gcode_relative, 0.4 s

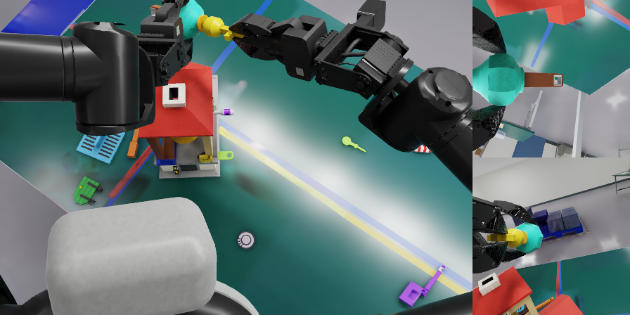R 507 -84 431, 43 80 -43, -42 -24 -88, 10. L 563 8 377, 76 -15 -63, 64 6 76, 69. Camera 78 -111 1114, 29 2 -96, 6 -100 0

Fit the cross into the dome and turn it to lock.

T1 G91 G1 X2.2 Y3.6 Z-1.8 A0.0 B0.0 C0.0 S0.0
T2 G91 G1 X0.3 Y0.3 Z0.1 A0.0 B0.0 C0.0 S27.4
